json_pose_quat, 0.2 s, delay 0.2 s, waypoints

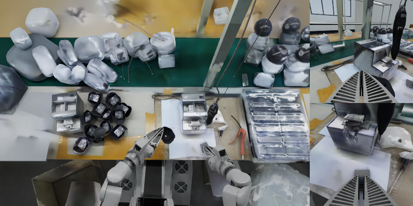R 355 -279 31, 60 25 -76, 39 -92 0, 10. L 412 -25 141, 76 -56 -34, -57 -82 6, 4. Camera 73 -6 1263, 40 2 -92, 5 -100 0
{"right": {"position": [0.355, -0.279, 0.031], "rotation": [0.068, -0.920, -0.185, -0.338], "gripper": 0.010}, "left": {"position": [0.412, -0.025, 0.141], "rotation": [0.198, 0.784, -0.230, 0.541], "gripper": 0.004}}

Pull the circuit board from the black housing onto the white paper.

{"right": {"position": [0.354, -0.282, 0.030], "rotation": [0.072, -0.920, -0.186, -0.337], "gripper": 0.007}, "left": {"position": [0.412, -0.025, 0.142], "rotation": [0.199, 0.783, -0.230, 0.543], "gripper": 0.000}}
